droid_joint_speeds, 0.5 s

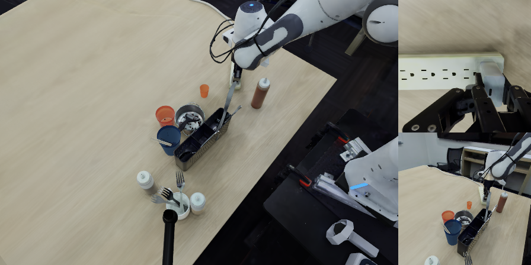R joints -1 35 0 -114 1 149 -40, 607 -9 55, 0 0 -100, -61 79 0, 23. Camera 211 593 921, 32 -32 -89, -69 -72 0

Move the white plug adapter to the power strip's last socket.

[0.00, -0.09, 0.00, -0.03, 0.00, -0.06, 0.00, 1.00]
